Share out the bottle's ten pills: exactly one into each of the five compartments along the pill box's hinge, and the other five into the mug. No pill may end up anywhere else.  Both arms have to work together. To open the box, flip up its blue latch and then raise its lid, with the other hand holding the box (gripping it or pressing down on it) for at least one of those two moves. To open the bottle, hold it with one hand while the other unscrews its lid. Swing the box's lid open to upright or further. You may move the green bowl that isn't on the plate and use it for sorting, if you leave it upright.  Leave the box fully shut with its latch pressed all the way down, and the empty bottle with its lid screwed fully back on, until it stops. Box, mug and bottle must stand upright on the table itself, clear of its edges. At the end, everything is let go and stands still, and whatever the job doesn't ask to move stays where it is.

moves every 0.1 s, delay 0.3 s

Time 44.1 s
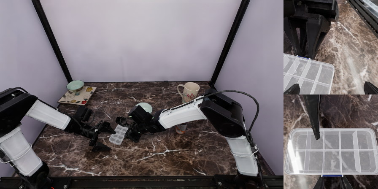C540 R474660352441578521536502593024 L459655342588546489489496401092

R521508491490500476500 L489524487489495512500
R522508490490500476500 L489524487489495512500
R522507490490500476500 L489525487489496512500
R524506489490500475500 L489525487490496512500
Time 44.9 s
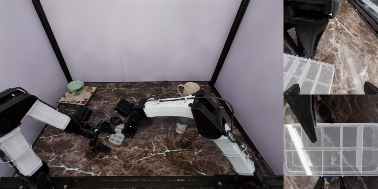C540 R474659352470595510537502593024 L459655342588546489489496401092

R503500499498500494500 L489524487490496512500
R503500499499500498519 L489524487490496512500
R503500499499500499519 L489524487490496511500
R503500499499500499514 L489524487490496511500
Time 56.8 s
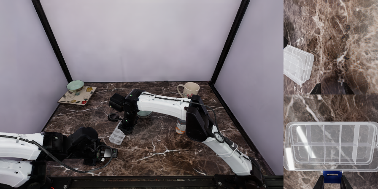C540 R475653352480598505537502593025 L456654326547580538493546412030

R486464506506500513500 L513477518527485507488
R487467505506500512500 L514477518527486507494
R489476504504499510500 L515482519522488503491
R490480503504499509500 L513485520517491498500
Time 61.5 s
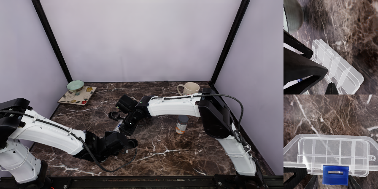C540 R470652354456588517537501593042 L466652347515562577494579438000

R496497504501500505500 L504515501
R497497503500500503500 L503516500
R499498502 L500518498498501502500
R501500502 L497519496497502503500
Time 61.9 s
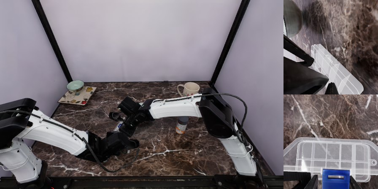C540 R469653354451585519537500593042 L468654348517561577494579439000

R501500502 L496517496497502503500
L497514496497501503500
L496514496498501503500
L496513497498501503500
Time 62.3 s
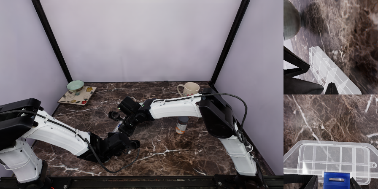C540 R468652354450584519537501593042 L469656348517561577494579439000

L496513497498501503500
L496513497498501503500
L496512497
L496510497
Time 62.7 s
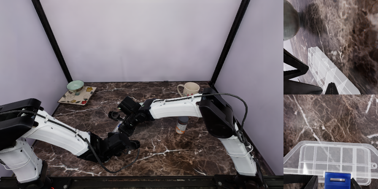C540 R468652354449584519536501593042 L469656348518562577493578438000

L496509497
L495509496498501502500
L495509496498501503500
L494509496498501503500
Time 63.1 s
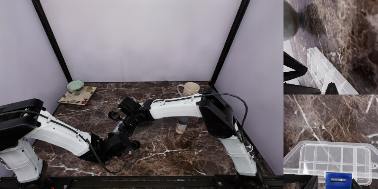C540 R468652354449584519536501593042 L469657348518561577494579439000

L494509496497501504500
L494509496497501504500
R499503501 L494509496497501504500
R497505502 L494508496497501504500
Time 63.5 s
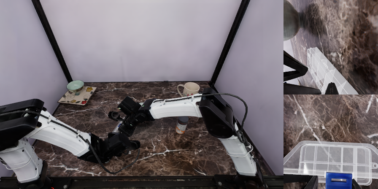C540 R468652354449584519536501593042 L469657348518561577495579439000

R493505504501501501500 L494508496497501504500
R489505506501501502500 L494508496497501504500
R484505509502502503500 L494508496497501504500
R480505512502502504500 L494508496497501504500
R475507514502503504500 L494508496497501504500
R475513515502503503500 L494508496497501504500
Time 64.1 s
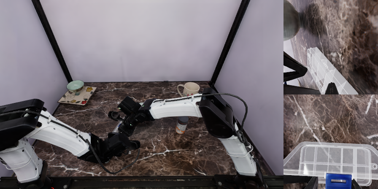C540 R468652355448584519537501593042 L469657348518561577495579439000

R475515515502503503500 L494508496497501504500
R477514515502503503500 L494508496497501504500
R482512512502502503500 L494508496497501504500
R483510511502502503500 L494508496497501504500
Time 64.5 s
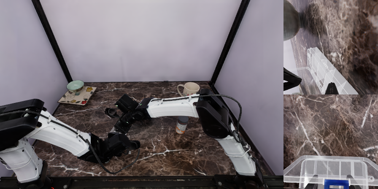C540 R462650358444580521538502593042 L469657348518561577495579439000

R485510511502502502500 L494508496497501504500
R484511511502502502500 L494508496497501504500
R486512510 L494508496497501504500
R488514509501502501500 L494508496497501504500
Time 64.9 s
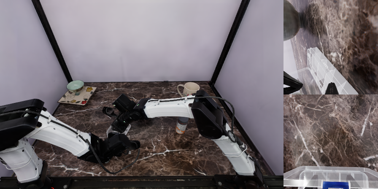C540 R458649360441578523539502592042 L469657348518561577495579439000

R488514509 L494508496497501504500
R488514509501502501500 L494508496497501504500
R489515508 L494508496497501504500
R490516507 L494508496497501504500
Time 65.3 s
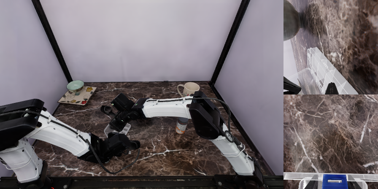C540 R455649361440576524539502592042 L469657348518561577495579439000

R492515507 L494508496497501504500
R493515506 L494508496497501504500
R496516505 L494508496497501504500
R496516504 L494508496497501504500
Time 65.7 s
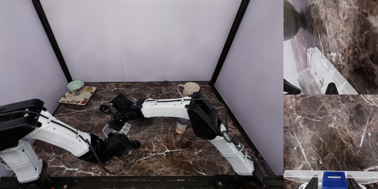C540 R453648362438575524539503592042 L469657348518561577495579439000

R496516504 L494508496497501504500
R497515504 L494508496497501504500
R499511503 L494508496497501504500
R499503502 L494508496497501504500
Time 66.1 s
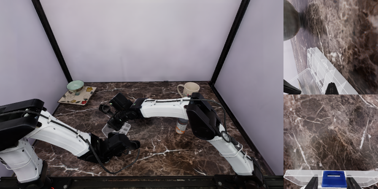C540 R452649363438575524539503592042 L469657348518561577495579439000

R499497502 L494508496497501504500
R499495501 L494508496497501504500
R499496501 L494508496497501504500
R500497500 L494508496497501504500
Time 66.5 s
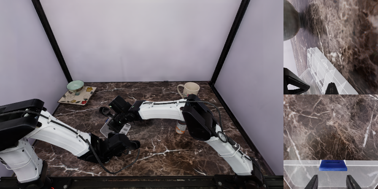C540 R452654363440576524540502592042 L469657348518561577495579439000

R500497500 L494508496497501504500
R500498500 L494508496497501504500
R500498500 L495508496497501504500
R500498500 L494508496497501504500
R500498500 L494508496497501504500
R500498499 L494508496497501504500
R500498499 L494508496497501504500
R500498499 L494508496497501504500
L494508496497501504500
R500498500 L494508496497501504500
L494508496497501504500
L494508496497501504500
L494508496497501504500
L494508496497501504500
L494508496497501504500
R499483500502501503500 L497501498498501502500
R499468501503501505500 L499494500500500500500
R498454502504501508500 L502488502501500498500
R499453503504501508500 L503486502
R500449503504501508500 L502477502
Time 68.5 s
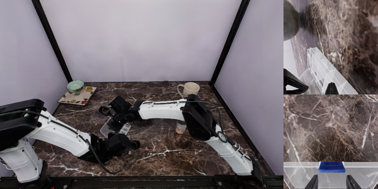C540 R452653364440576525541502591042 L469657348518561577495579439000

R502453502504501507500 L502469503
R517465505503500504500 L500464495
R531472509 L500460490502499496500
R539479511502498500500 L502458487503499494500
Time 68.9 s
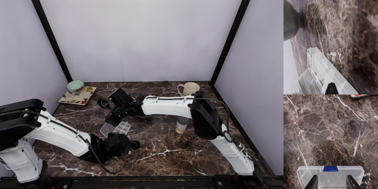C540 R450639364434569528541501591042 L469657348518562577494578438000

R541484515504493495500 L500456479502498491514
R539489513506486491500 L497453473502496488507
R527497504505486491500 L498458481502495488505
R528506496504482486500 L498456489499493483505
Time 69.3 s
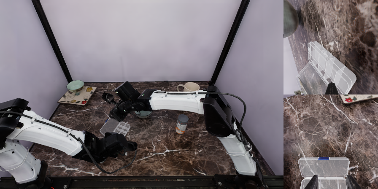C540 R458630367433567531542500591042 L466653344517565574489576436001

R529509492505479483500 L498456497495490479510
R530512492504479482500 L500457500494491478514
R528508495504481484500 L505458501493492477507
R524503497503483487500 L506463503494493479510
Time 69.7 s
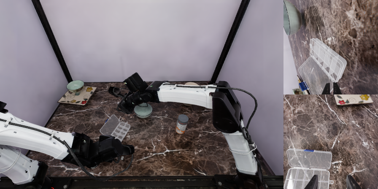C540 R466627372434569529533491594042 L464647336520567572493574433010

R520501496503484489500 L507467503494493480506
R524502496503481487500 L507463502491493477516
R530505497504479483500 L507457502489492473512
R535506499505476481500 L507451503487492470519
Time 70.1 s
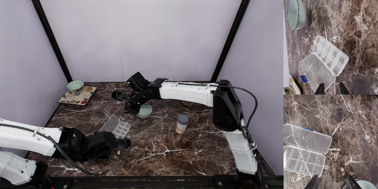C540 R473630372441577523517483597042 L462641335525569567507568427024

R537509499505475479500 L508450502487492468512
R539513497504474478500 L508451500486493468520
R540514495503474477500 L508453499486493469513
R541517495503474476500 L507452499485493469520
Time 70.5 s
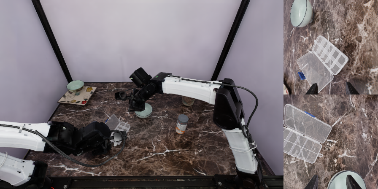C540 R480629374447582520499475597042 L461635335533572561522556420045

R542518497504474475500 L508450499486493469512
R543521497504475475500 L508451499485493469519
R543522498503475474500 L508452499485493469512
R544514498505475475500 L508454499486494471516
